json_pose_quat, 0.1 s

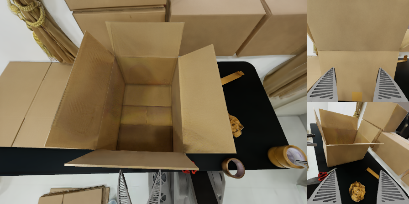R 364 -158 367, 56 61 -56, 82 -49 28, 119. L 275 284 202, 99 1 -15, 1 -100 0, 120. Camera 321 238 698, 40 0 -91, 0 -100 0
{"right": {"position": [0.364, -0.158, 0.367], "rotation": [0.111, -0.735, -0.492, -0.453], "gripper": 0.119}, "left": {"position": [0.275, 0.284, 0.202], "rotation": [0.003, -0.757, -0.004, -0.653], "gripper": 0.120}}

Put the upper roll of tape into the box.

{"right": {"position": [0.353, -0.189, 0.348], "rotation": [0.120, -0.764, -0.456, -0.440], "gripper": 0.120}, "left": {"rotation": [0.004, -0.757, -0.004, -0.653]}}
